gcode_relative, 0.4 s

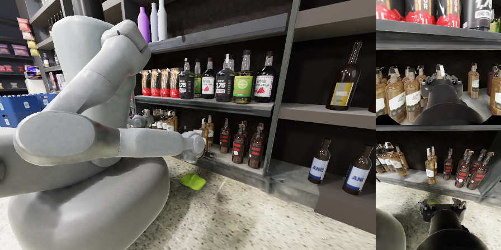R 300 -342 127, 78 20 -59, 27 -96 3, 97. L 571 120 247, 98 -19 -1, -19 -98 0, 29. Camera -320 -655 517, 79 54 -29, 56 -83 0

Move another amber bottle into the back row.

T2 G91 G1 X-0.2 Y56.3 Z-0.2 A0.0 B-0.2 C2.2 S0.0
